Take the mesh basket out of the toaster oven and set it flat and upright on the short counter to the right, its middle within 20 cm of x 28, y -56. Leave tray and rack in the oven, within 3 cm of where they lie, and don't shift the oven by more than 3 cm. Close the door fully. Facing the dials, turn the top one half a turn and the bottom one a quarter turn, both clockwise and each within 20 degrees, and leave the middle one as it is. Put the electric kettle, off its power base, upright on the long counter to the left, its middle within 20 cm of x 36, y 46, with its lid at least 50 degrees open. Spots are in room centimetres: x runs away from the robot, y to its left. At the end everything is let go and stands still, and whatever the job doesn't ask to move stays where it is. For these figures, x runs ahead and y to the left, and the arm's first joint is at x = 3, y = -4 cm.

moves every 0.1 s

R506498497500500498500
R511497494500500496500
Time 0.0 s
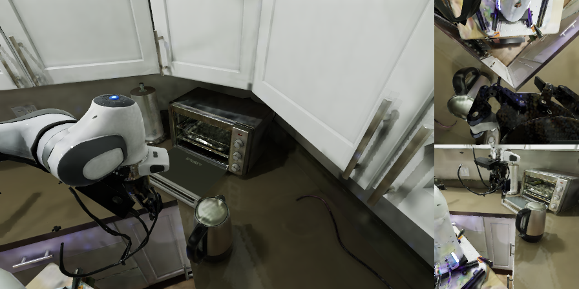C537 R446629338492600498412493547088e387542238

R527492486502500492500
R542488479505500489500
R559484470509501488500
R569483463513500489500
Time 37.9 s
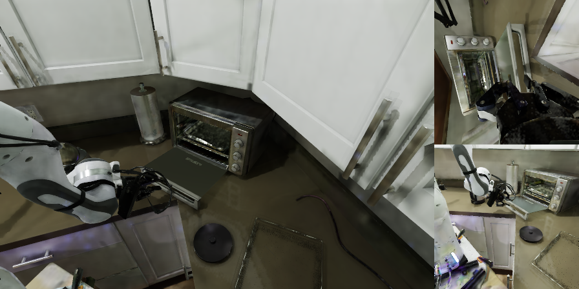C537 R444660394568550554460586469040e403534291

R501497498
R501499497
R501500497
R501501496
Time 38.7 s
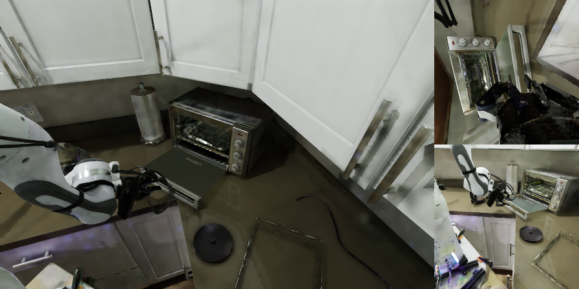C537 R444660393568550554461587469040e402534290

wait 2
R504503504
R508506507
R514510512
R518516517
R521520522
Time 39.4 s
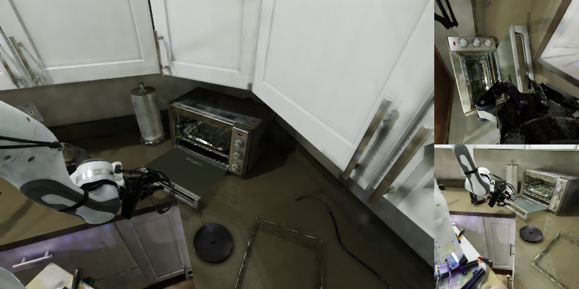C537 R447660394568549555462587470040e404534291

R523524525
R521523524
R518522521
R513517516
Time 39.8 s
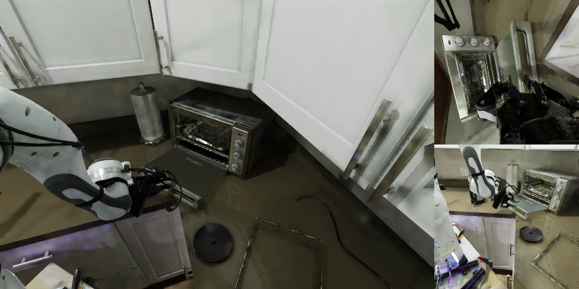C537 R452664399568549554462587469040e408536297

R508513513
R506504511
R506497511
R508487512498500502500
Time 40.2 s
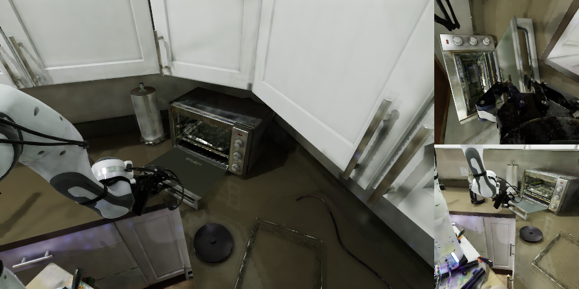C537 R452664400568549555461587470040e409536299

R509479512497499502500
R511467515496498503500
R513456518496498503500
R515449521496498504500
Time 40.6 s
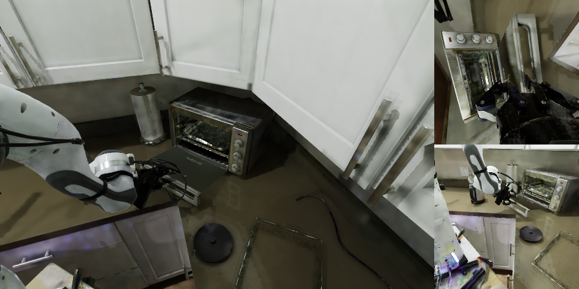C537 R454657403566552555460586467040e408535295

R516446523496497504500
R517447525496497504500
R518449526496496504500
R519452529495496504500
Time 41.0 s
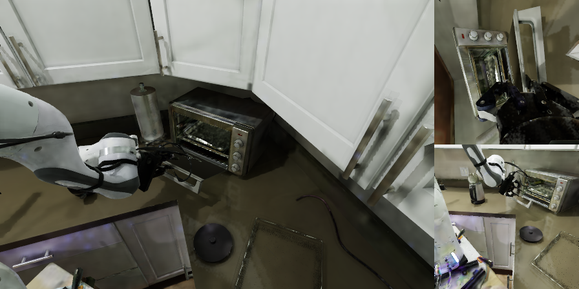C537 R458642409563555555458584465040e406533288

R520455531495495504500
R522458535495495504500
R524460538495495504500
R525463541495494505500
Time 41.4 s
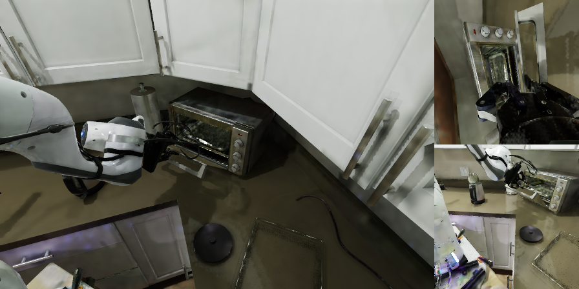C537 R463629416560559554457581460040e406533287

R526467545496494505500
R528472549496493505500
R529477551496493505500
R529481552496493505500
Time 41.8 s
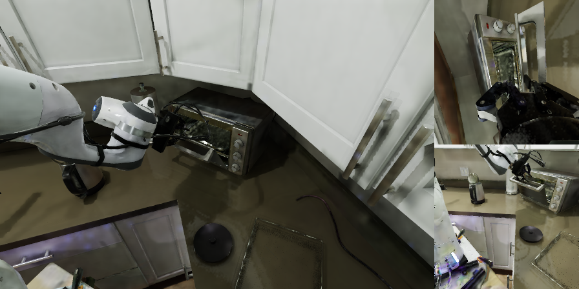C537 R469619425556563554455578456040e409534290

R529484553496493505500
R528488551497493504500
R528491549497494504500
R525495545497495504500
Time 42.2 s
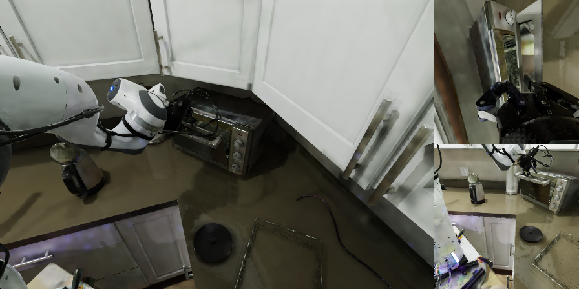C537 R476613436552566554455575452040e414536296

R523498541497495503500
R520501535497496503500
R518503531497497503500
R515505526497498503500
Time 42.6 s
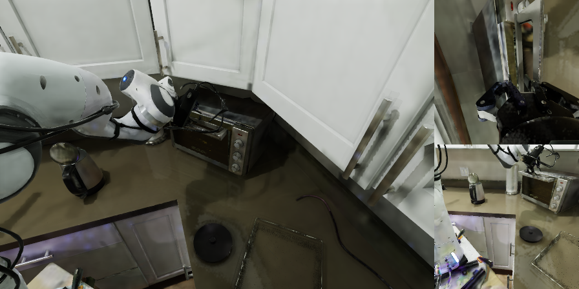C537 R480610444549567555456574450040e418538302

R513506523497498503500
R510507518497498502500
R508508514498499502500
R506509511498499502500
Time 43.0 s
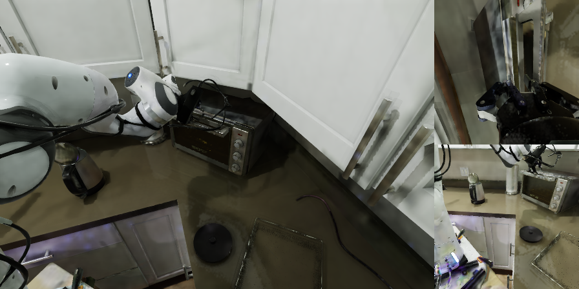C537 R482610447549567555456574449040e420540304

R505509509498499502500
R504510508498499502500
R504510507498499502500
R503510506498499502500
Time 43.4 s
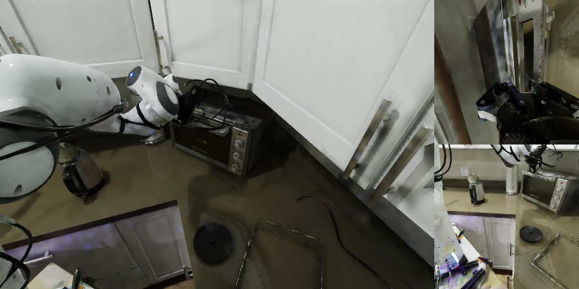C537 R483610448548568555456574449040e421540305

R503509505
R501507503
R500505500
R499504498
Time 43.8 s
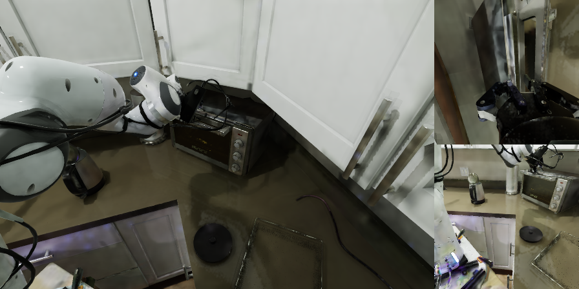C537 R484611449547569555455573448040e422541306

R498504497
R498504497
R498504497
R498504497
R498504497
R498504497
R498504497
R498504497
R495498494
R492493490
R486481482
R480468475
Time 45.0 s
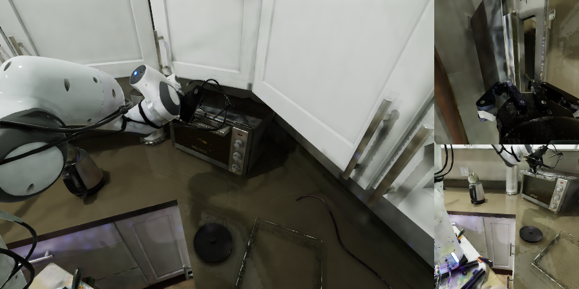C537 R482611449546570555455572447040e421541305

R481463462501500503500
R486461450502499506500
R498470442502499509500
R509478439503499511500
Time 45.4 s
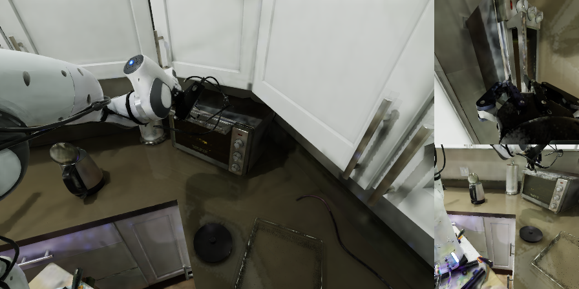C537 R479605440538575555448566446040e416537298

R518487440505500513500
R524492442506501514500
R533498439508504517509
R538501436510508521509
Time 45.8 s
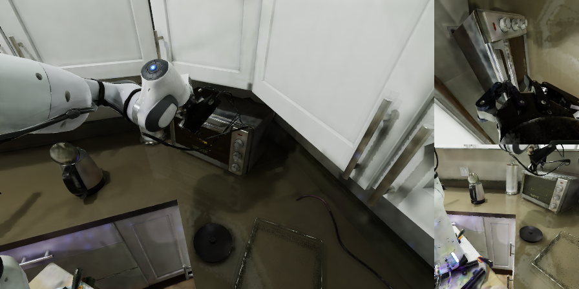C537 R486608425523578558435556449046e412534291

R542505438513515526507
R543507442516520529500
R539507454519524530500
R535507463521527529500
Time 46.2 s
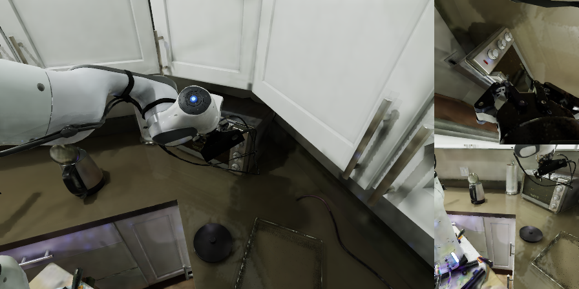C537 R498615410509574566411537472049e413534288

R531506474522529529500
R529507482522530528500
R528508488523530528500
R528508492524530527500
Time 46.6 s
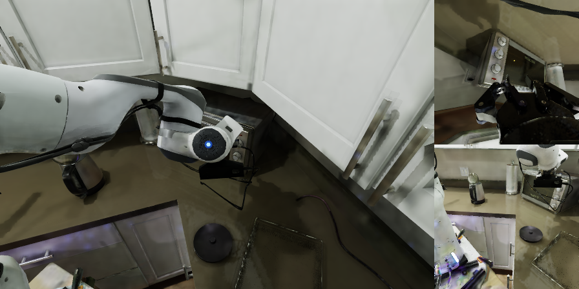C537 R505620406510560580401508506049e416535289

R527507495526529527500
R527507496527528526500
R526507498528527526500
R526507499529526525500
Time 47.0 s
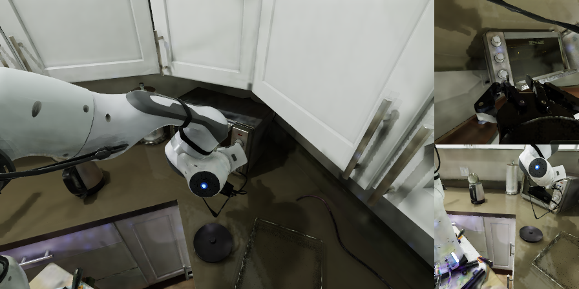C537 R509624408519539590409473531049e421536292

R525507500529524524500
R525507500529523522500
R522506498525519518500
R520505497522516515500
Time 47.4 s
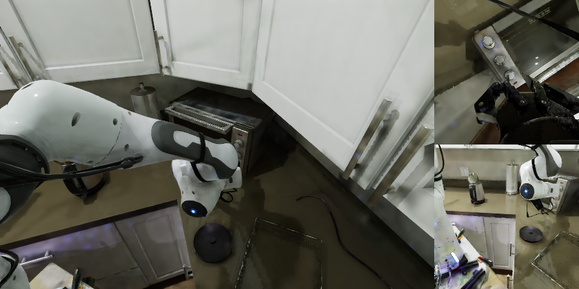C537 R514628411532518593426443536049e426539297

R516501495516512510500
R513498494511509507500
R509495493506505504500
R506493492503503502500
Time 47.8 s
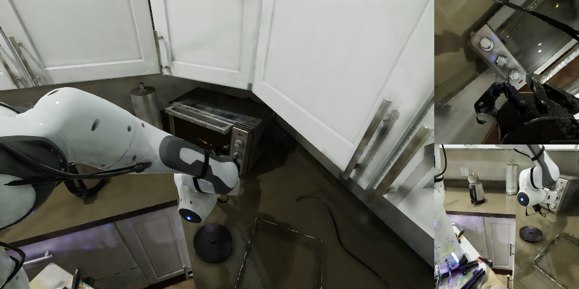C537 R517630412539510592434434535049e429540300

R504493492
R504493492
R503493492
R503493492
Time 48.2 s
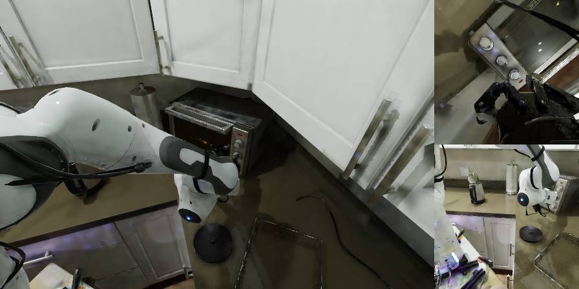C537 R517630412539510591434433535049e429540300

R503493492
R502493493
R499494495
R497496497
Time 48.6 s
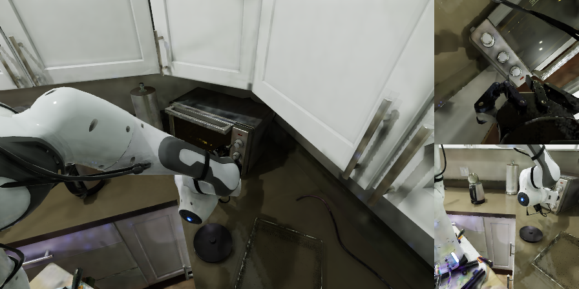C537 R518629410540509591435433536049e428540299

R496499499
R497501500
R498502501
R498502502
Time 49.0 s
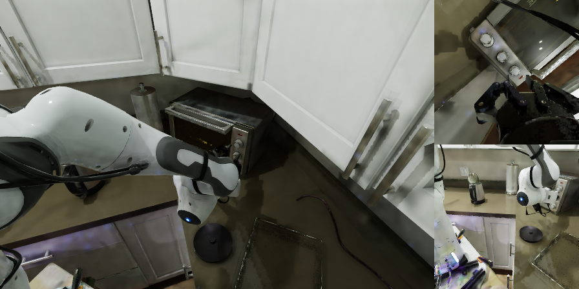C537 R518628409540509591435433535049e428540298

R499501502
R499501502
hold
hold
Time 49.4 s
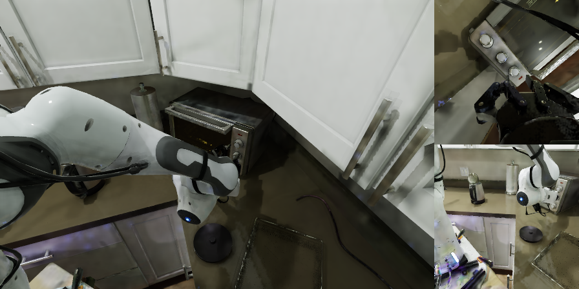C537 R517628410540509591435433535049e427540298

hold
hold
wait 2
R504502508
R507502514
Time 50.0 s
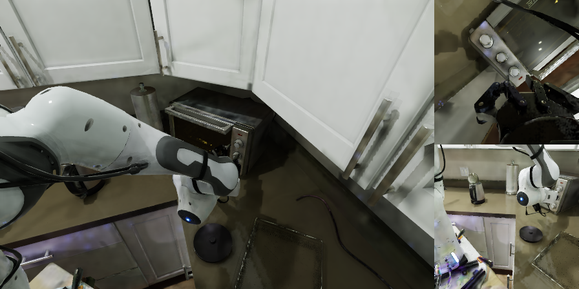C537 R517628410540509591435433535049e428540299

R512504525
R517506533
R518509534
R518510531
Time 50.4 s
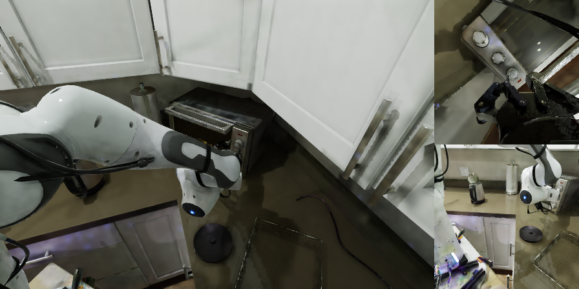C537 R519627416538509592434433534049e429541301

R515510523
R513509515
R511507509
R509505506
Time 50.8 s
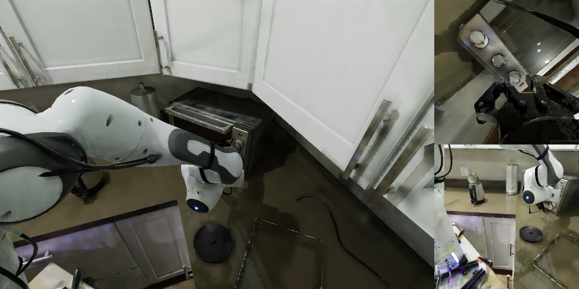C537 R520629420538509592433433534049e431543304

R508504505
R507504505
R506504505
R504504505
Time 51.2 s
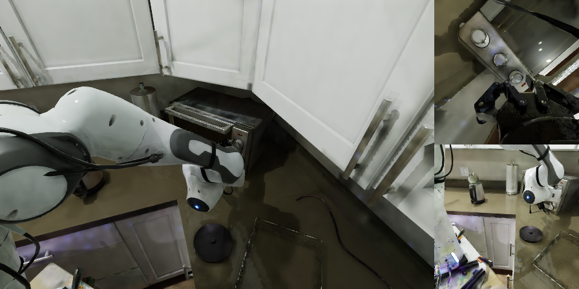C537 R522629420539509591435433535049e432544305

R502503503
R500501502
hold
R500498499
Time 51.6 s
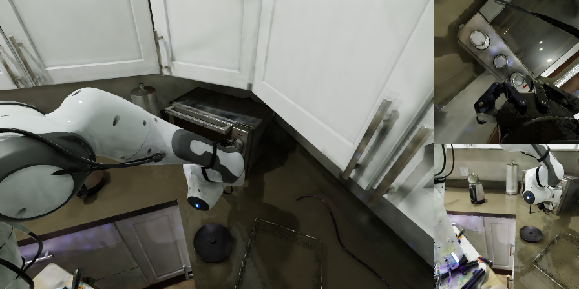C537 R522630421540510591435432535049e433545306

R500498498
R500499498
R500499498
R500499498
R500499498
R500499498
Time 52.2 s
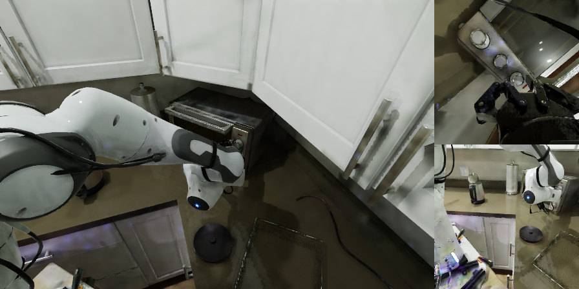C537 R522630422540510591435433535049e433545306

R500499498
R500499498500500500460
R499499498500500501460
R499499499500500501460
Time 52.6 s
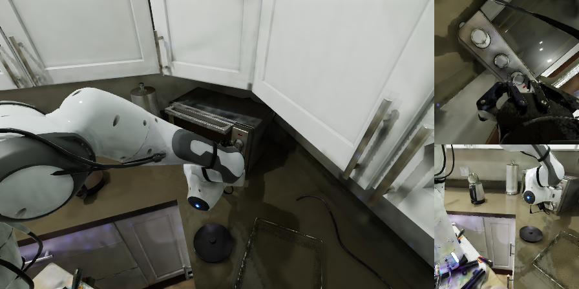C537 R523630421540510591435433535036e433545306

R498499499500500501463
R499500498503500506466
R499500498505501511466
R499500498511502526466
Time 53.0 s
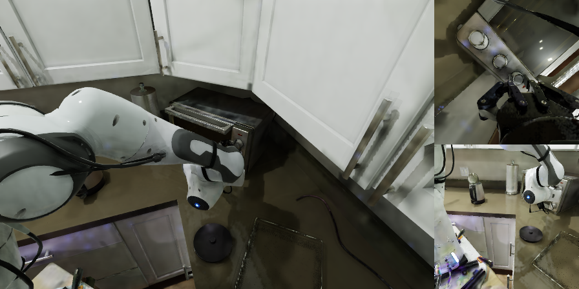C537 R522630421540509591439428534034e433545306

R499500498517504538490
R499500498522505550490
R500500498525506557490
R500501498526506561490
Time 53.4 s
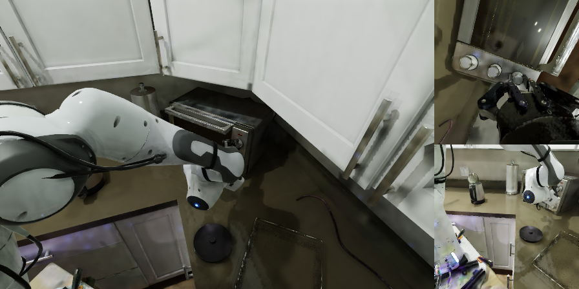C537 R522630421540509591480404518033e433544305

R500501498527506563490
R500501498527506564490
R501501498527506564490
R501502498527506564490
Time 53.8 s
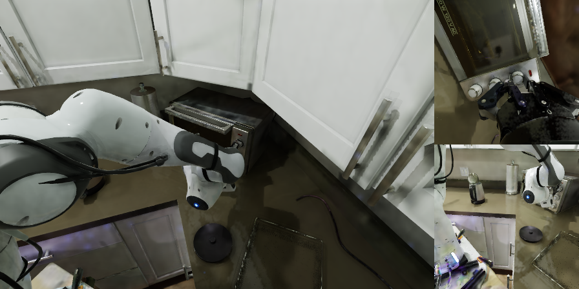C537 R522629421540508591540409491033e434544304

R501502498527506565490
R501502498527506565490
R501503498527506565490
R501503498527506565490
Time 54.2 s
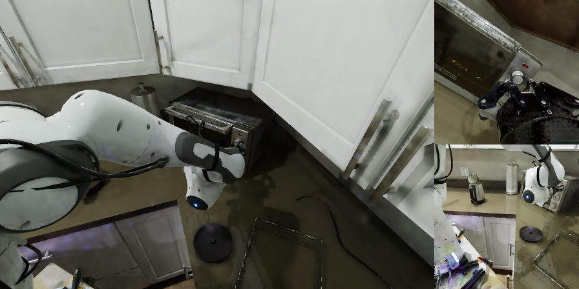C537 R522629421540508591583455467034e435544303

R500504498527505565490
R500504499527505564490
R500504499526505563490
R500505499523504555490
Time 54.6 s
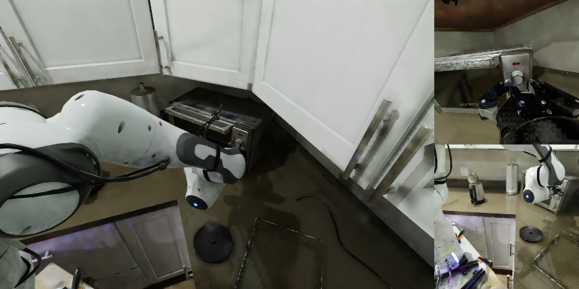C537 R522629421541508591589520458033e436544302

R499505499520503548490
R499505500515501536490
R499505500511500527490
R499505500506499517490
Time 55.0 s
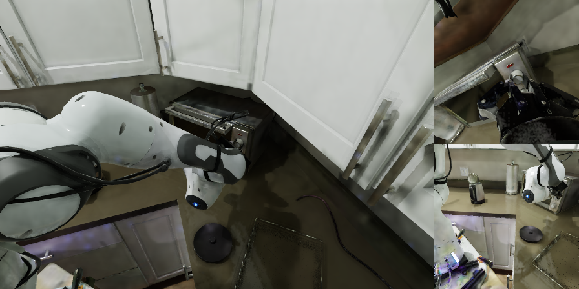C537 R522629421541508591575554461033e437544301

R499505500503499511490
R499505500502498507490
R499505500501498505490
R499505500501498505490
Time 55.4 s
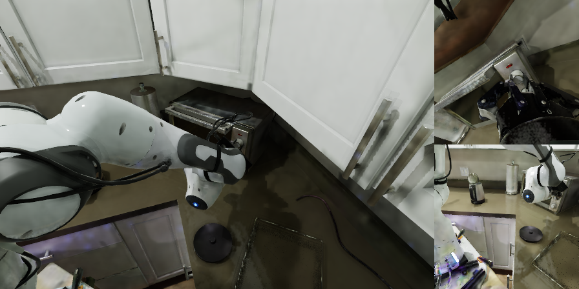C537 R523629421541508591572558462033e437544301

R499505500500498504490
R499505500500498503490
R499505500
R499505501
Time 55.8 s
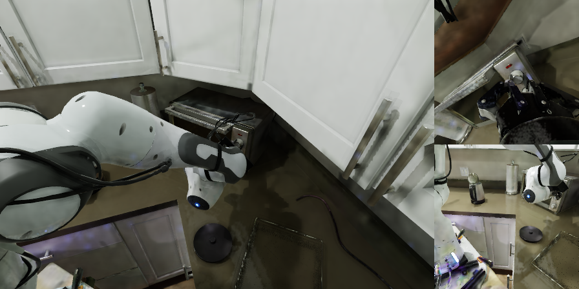C537 R522629421540509591571560463033e437544301

R499505501
R499505501
R499505501
R499504501
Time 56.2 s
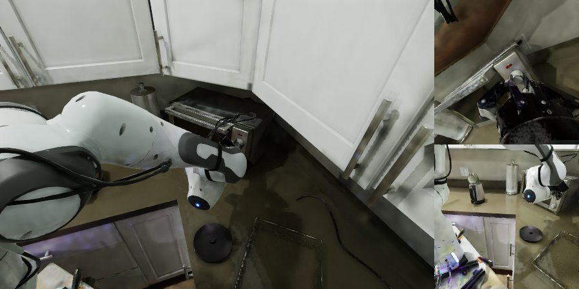C537 R522629421540509591571560463033e437544301

R499504501500500501516
R499504501500500501516
R495504492499500500516
R493498485500500499511
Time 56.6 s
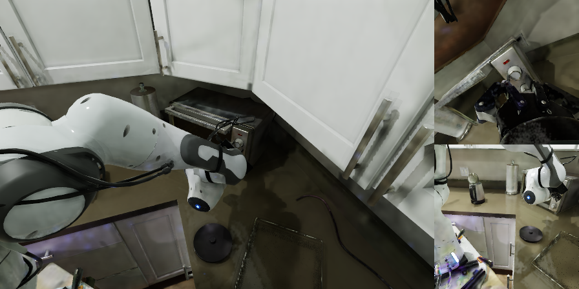C537 R522633420539512591570561463048e438545301

R489497474499500493500
R487498465498500487500
R488518467494499475500
R489537473491497465500
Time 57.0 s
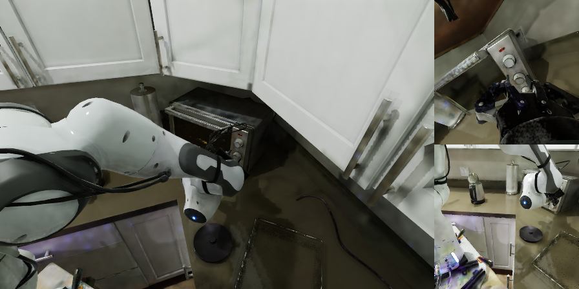C537 R518641413538514591577549460049e438545301

R492550481490497461500
R497558489490497460500
R504547502492498466500
R511533513495500472500
